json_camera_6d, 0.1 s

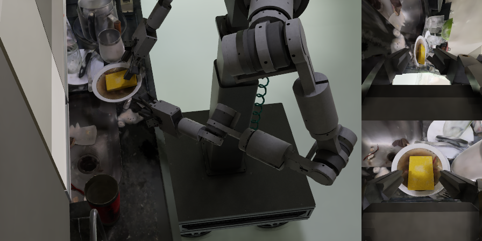R -196 -182 1593, -48 57 67, -17 -80 57, 73. L -134 -49 1462, -64 -28 72, -28 -78 -56, 47. Base. Camera 1429, 0 -59 -81
{"right": {"position": [-0.196, -0.182, 1.593], "rotation": [-0.862, -0.162, -0.480, -0.166, -0.804, 0.570], "gripper": 0.073}, "left": {"position": [-0.134, -0.049, 1.462], "rotation": [-0.717, 0.559, -0.417, -0.282, -0.779, -0.560], "gripper": 0.047}, "base": [0.000, 0.000, 0.000]}

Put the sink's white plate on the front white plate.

{"right": {"position": [-0.195, -0.187, 1.585], "rotation": [-0.861, -0.163, -0.481, -0.168, -0.802, 0.573], "gripper": 0.074}, "left": {"position": [-0.134, -0.050, 1.462], "rotation": [-0.716, 0.560, -0.416, -0.281, -0.777, -0.562], "gripper": 0.048}, "base": [0.000, 0.000, 0.000]}
